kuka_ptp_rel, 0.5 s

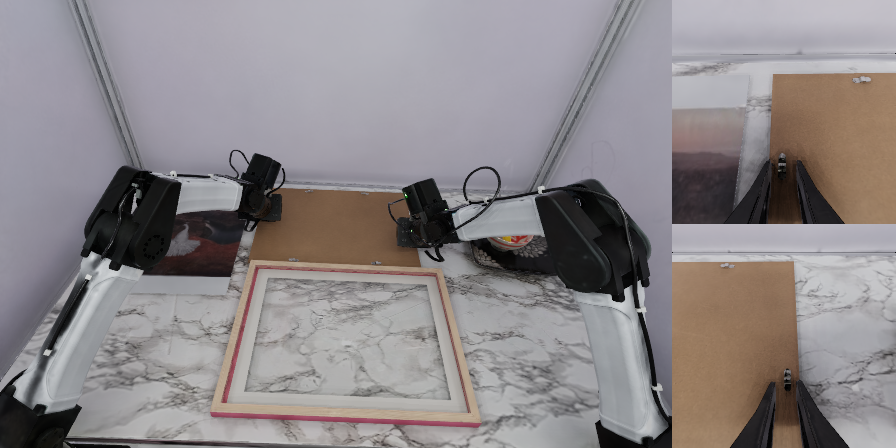R joints 29 130 86 -6 19 21, 518 -179 29, 70 2 -71, 1 -100 -1, 21. L joints -23 146 113 -16 -16 -18, 601 194 16, 70 1 -71, 1 -100 0, 26. Camera -167 24 640, 76 -2 -65, 1 -100 4

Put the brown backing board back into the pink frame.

R: PTP_REL {A1 0.00, A2 0.00, A3 -0.17, A4 0.13, A5 0.01, A6 0.02}
R: GRIP(21.4)
L: PTP_REL {A1 -0.04, A2 0.08, A3 0.17, A4 -0.10, A5 -0.01, A6 -0.02}
L: GRIP(25.9)
